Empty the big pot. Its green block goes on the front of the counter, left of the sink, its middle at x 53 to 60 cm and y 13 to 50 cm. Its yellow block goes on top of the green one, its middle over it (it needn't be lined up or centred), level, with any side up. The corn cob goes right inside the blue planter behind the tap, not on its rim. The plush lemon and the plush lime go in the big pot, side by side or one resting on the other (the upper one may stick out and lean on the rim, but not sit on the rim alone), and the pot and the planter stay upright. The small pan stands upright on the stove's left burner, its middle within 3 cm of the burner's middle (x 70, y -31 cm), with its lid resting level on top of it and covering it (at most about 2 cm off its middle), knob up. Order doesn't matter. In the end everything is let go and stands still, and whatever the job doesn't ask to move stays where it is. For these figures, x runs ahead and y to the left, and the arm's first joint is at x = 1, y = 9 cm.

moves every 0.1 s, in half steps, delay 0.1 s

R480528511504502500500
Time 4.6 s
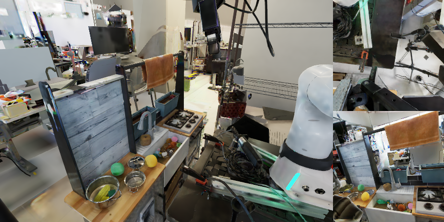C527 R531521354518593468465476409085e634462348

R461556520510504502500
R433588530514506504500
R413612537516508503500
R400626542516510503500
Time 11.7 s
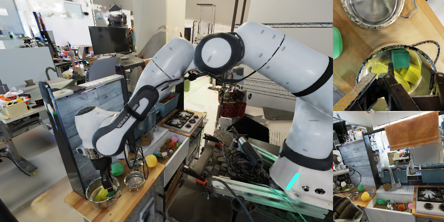C527 R442654374512599495533491406042e535523378

R500542500502500501500
R497522501
R492510503
R490502502
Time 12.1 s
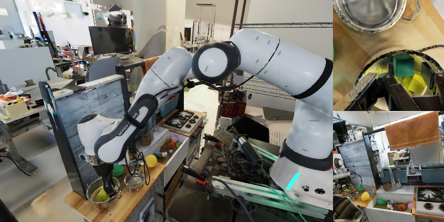C527 R443660373513599494532490406042e534528378

R490502502
R492502503
R492502503
R492502503
R494504504
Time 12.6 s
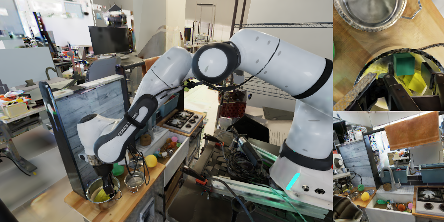C527 R443660373512599494533491406042e534528378

R497504503
hold
hold
hold
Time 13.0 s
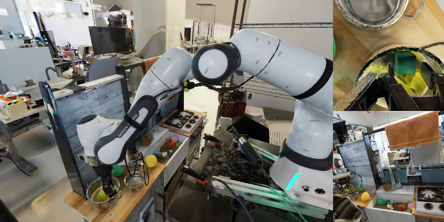C527 R442661373511599496533492406042e534529377

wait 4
R502512501502502501500
R500526500503502503500
R497532501
R496534500
R501520498501502498500
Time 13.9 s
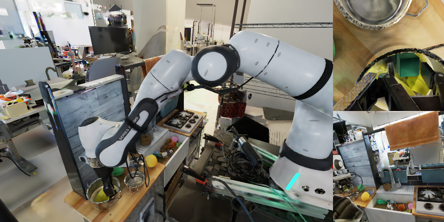C527 R442664374510599496534493406042e534530377

R506504496
R506496496
R508496497
R508496497
R508496497
R508496497
R508496497
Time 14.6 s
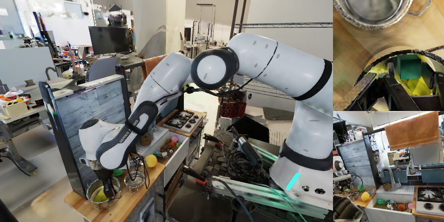C527 R442665374510599496533493406042e533532377

R507496499
R507496499
R507496499
R506496501
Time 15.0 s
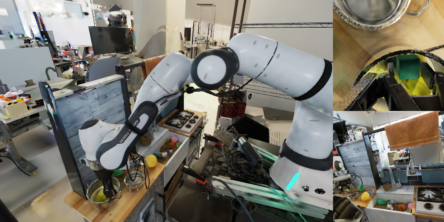C527 R442665373510599496533493406042e533532377

R506496501
R504494500
R504494502
R502494501
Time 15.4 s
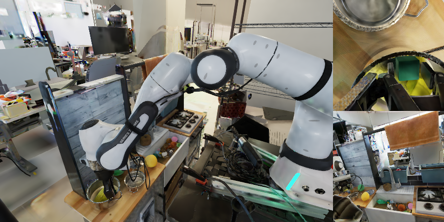C527 R443665373511599496533493406042e533532377

R502496501
hold
hold
hold
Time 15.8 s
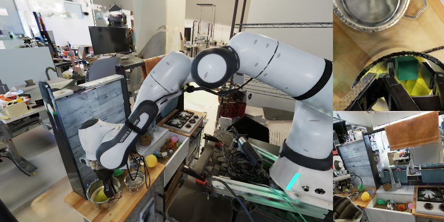C527 R443665373511599496533493406042e533531377

hold
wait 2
R499502502498500499460
R499504502498500499460
R497502501498500499461
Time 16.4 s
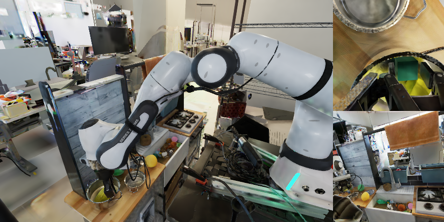C527 R443665373511599496533493406035e533531377

R498500499497500501470
R496500498497500501471
R496500498497500501471
R497500497497500501471
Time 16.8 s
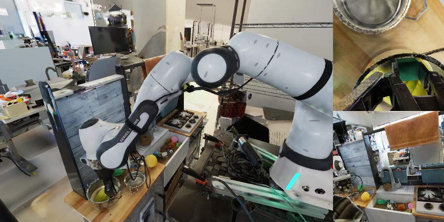C527 R443665374511599496532493406030e533531377

R497500497
R504474491496500498490
R509448489493500497490
R509428489494500498490
R509416493494502498490
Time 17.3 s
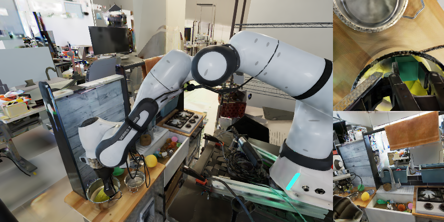C527 R443662373511599495532492406030e534529378

R509414493
R512418492
R514430488502516496490
R514440487506528496490
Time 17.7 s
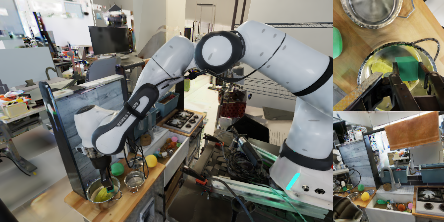C527 R442650373511599495532492406029e536521378

R514452471507548499490
R512462455506564501490
R517474429506576501490
R519482408506580502490
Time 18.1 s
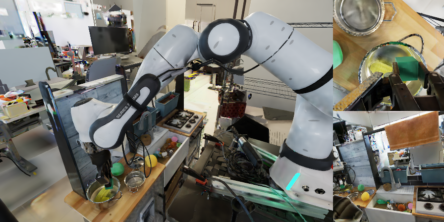C527 R443643369511599495509494401029e537514376

R521496405506584502490
R521508409506584502490
R514532430506586502490
R507552447506586502490
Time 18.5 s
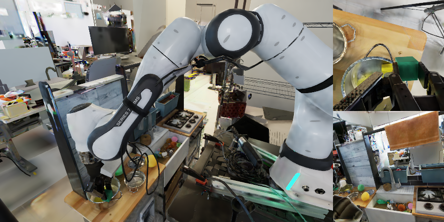C527 R446643355510599494468497405029e537510368

R493572466506586502490
R479586478505586504490
R473590486505576504490
R472588488503566503490
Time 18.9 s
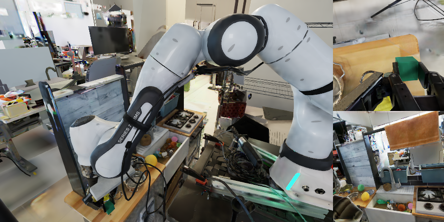C527 R448651349508599493432500426029e536512362

R471580492502544505490
R470572494502526505490
R471558496499514506490
R473548497499508506490
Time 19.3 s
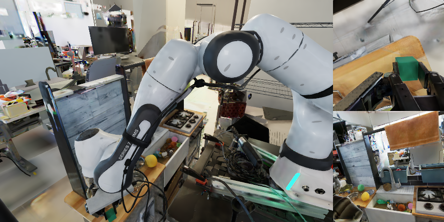C527 R448661348507600494419502442029e533519359

R480530496498504504490
R486514496
R484508496497502503520
R484508496497502503520
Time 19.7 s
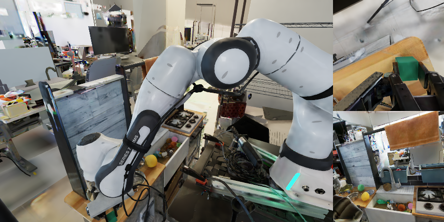C527 R448665348507600493418502443029e533522359

R484508496497502503520
R484508496497502503513
R484508496497502503505
R484508496
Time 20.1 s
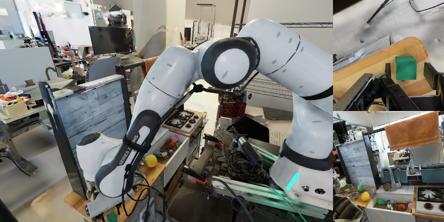C527 R448665348507600493418502443049e533522359

R486510498
R487510499
R491510501
R494508499
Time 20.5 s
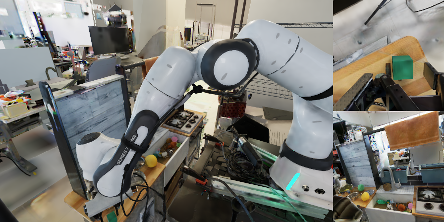C527 R447665348506599491417500444049e533523359

R496504498
hold
hold
hold
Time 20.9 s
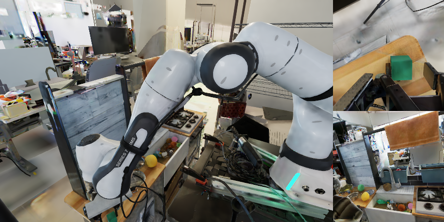C527 R446666348505600492417500444049e532524358

hold
R503498503
R504498502
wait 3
R511468500
R519436502499502497500
R517426505501482498500
R518424508503460499500
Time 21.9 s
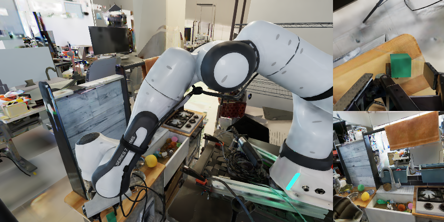C527 R445663348504600492418499443049e533522358

R521434511505440498500
R524446515507430499500
R522460514509424499500
R520470515510420502500
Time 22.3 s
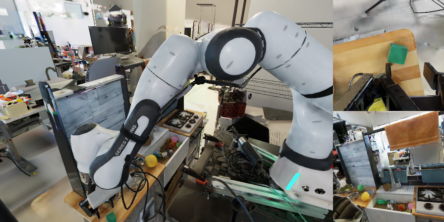C527 R444655349503600495436498423049e534516358

R516476520510420502491
R510476522509420504491
R507478525508420506493
R504476528508418506500
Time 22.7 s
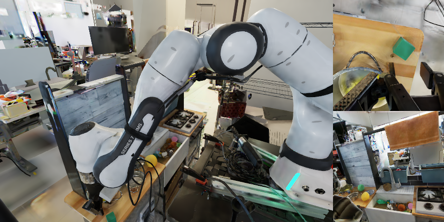C527 R444653351502600501471501404040e535515359

R500478530508418506500
R497478533508418506500
R491480535508418506500
R488484538508418506500
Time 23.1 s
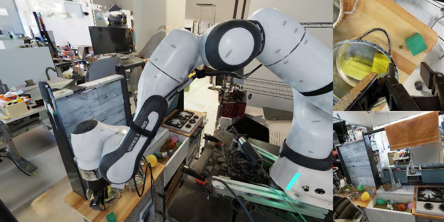C527 R442652355498600504511505401040e535514363

R476490542508418508500
R464498543509420508500
R460500548509420508500
R457502549509420508500
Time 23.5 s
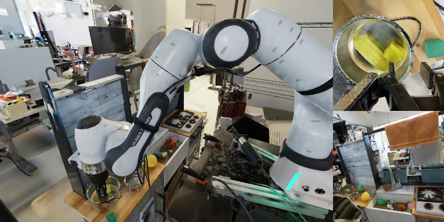C527 R438650361492599507549509413040e536514368

R454502552507420509500
R452502556507420509500
R454502552507428509500
R457502549507438509500
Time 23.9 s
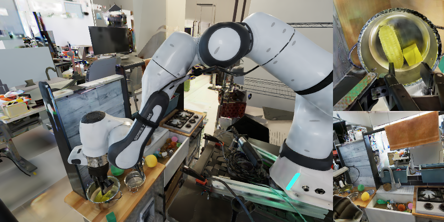C527 R434650369487599506579514440040e536516374

R470500535507454505500
R484496523506468502500
R489496511506480502500
R490496504504488502500
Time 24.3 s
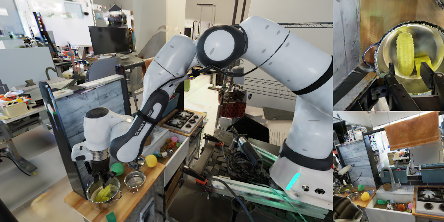C527 R432650375484599505589517458040e536518379

R491496501504492502500
R491496501502494501500
R490496502
R492496503
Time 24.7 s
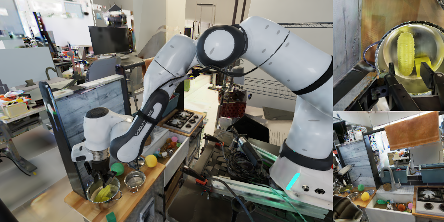C527 R432650375484599505591517461040e537518379

R493498506
R496500505
R498502504
hold
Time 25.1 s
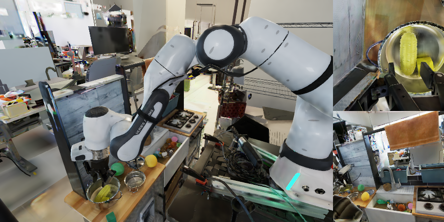C527 R431649375483598506591518463040e537519380

hold
hold
hold
hold
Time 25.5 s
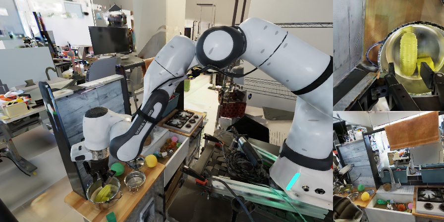C527 R431650375484598506591517463040e537519380

hold
R493520501497494503500
R486540503493486506500
R487556505498488506500
R485566509502492505500
R486566507504494506500
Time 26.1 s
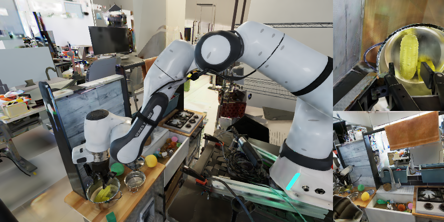C527 R431654376484599504593517466040e536523381

R484560502504496506500
R483548499503496508500
R481538498501496507500
R483530499501496507500
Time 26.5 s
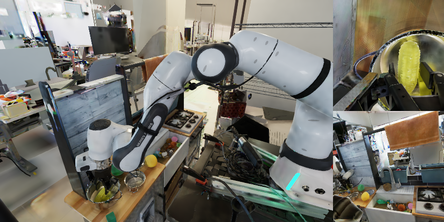C527 R431663376484599505593517467040e535530381

R484524502501498507500
R487522501502498505500
R489522500502498505500
R495512496500498504500
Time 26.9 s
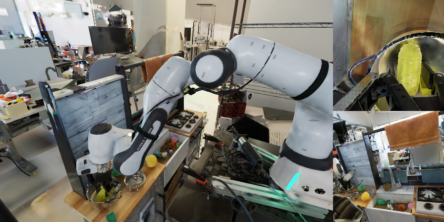C527 R431667376484599505593517467040e534533381

R502502494497500503500
R502498494
R502498494
R502498494
R502498494
R502500494
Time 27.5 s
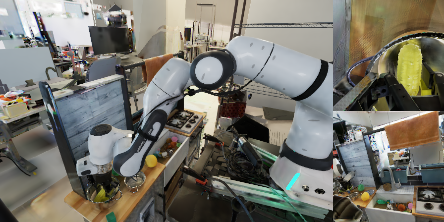C527 R430667376483599504593517467040e534534381

R504500495
R505500498
R506498501
R506498502
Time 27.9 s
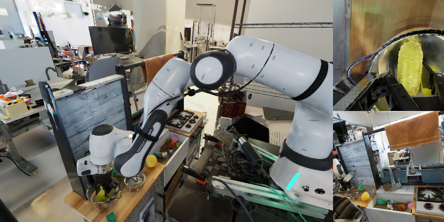C527 R430667375482598503593518467040e534534381

R506498501
R506498502
R506498502
R506500502
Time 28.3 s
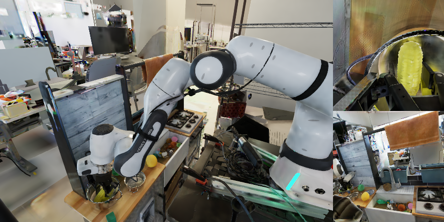C527 R430667375482598503593518467040e534534381

R504500502
hold
R498496499
R494494499
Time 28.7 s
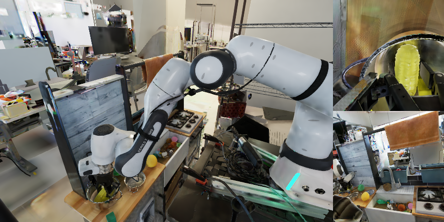C527 R432668376483598503593517467040e534534381

R494494498
R494494498
R496496498
hold
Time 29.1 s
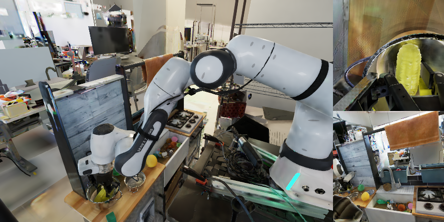C527 R431667376482598503593518467040e534533381

hold
hold
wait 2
R500502500501500498461
R500504500501500498461
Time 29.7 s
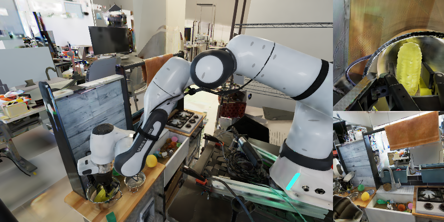C527 R431667376482598503593518467039e534533381

R500502500501500498463
R500502500501500498467
R500502500501500498467
R500502500500500500467
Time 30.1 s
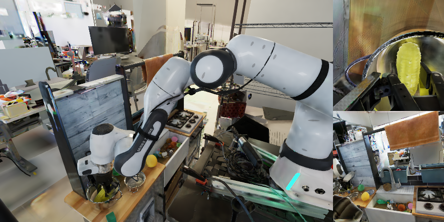C527 R431667376483598503593517467034e534533381

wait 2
R508476497498502499490
R518450494497504497490
R518430493
R521414492
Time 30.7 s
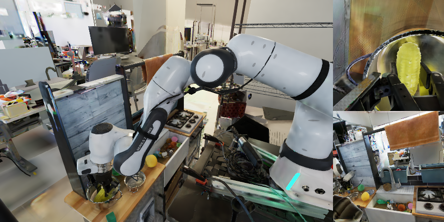C527 R431665375483599503593517467034e534531381

R524410495
R528412496
R528406501495510502490
R526400505494516508490
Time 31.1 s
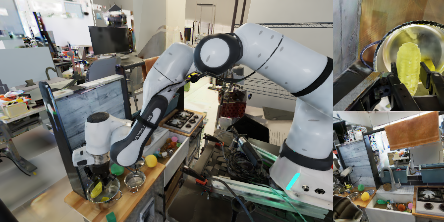C527 R431654374484599503593517466034e536522381

R528372510493526512490
R531346513494534515490
R542330535494546519490
R555324554496556524490
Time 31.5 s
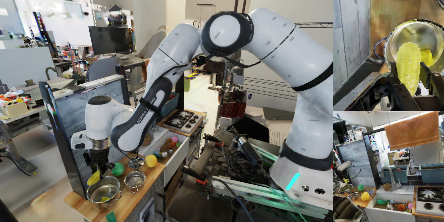C527 R431637376479598503587520455034e541509381

R580346588495562526490
R600372612495562526490
R616408632494556524490
R621432640492552523490
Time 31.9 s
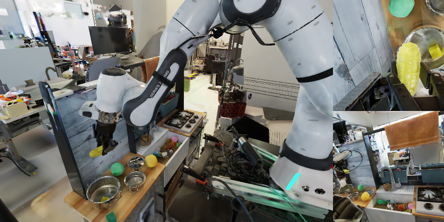C527 R436615390469595511567529432034e552491380

R623454641491546520490
R619468640491542520490
R614478635492538518490
R609484633492536518490
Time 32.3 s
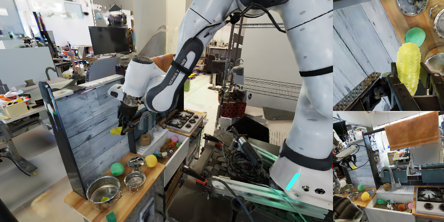C527 R452608414464592517546533418034e562481384

R605486631494538519490
R601488632493540521490
R590492621493538521490
R579496610494534519490
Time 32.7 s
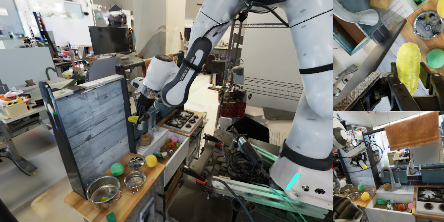C527 R467607438461590522526534410034e568479389

R554496582496524516490
R532496557497516512490
R511496524498510510490
R497498503499504508490
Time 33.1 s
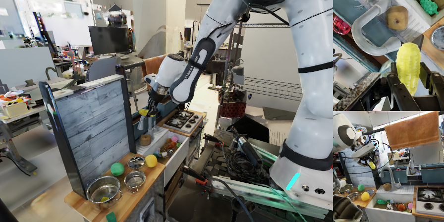C527 R476607453461588526513534407034e572479394

R492500492499502508490
R491500490499500508490
R492500492499500508490
R493500491499500506490
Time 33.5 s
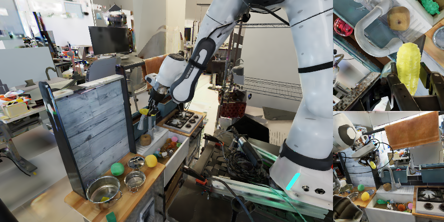C527 R476607454460588527511534407034e572479394

R497502492
R499504493
R500504496
hold
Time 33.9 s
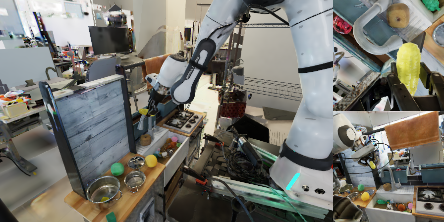C527 R476607453458587527510534406034e572479394

hold
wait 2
R473500523
R447502543502498501490
R423502565504496502490
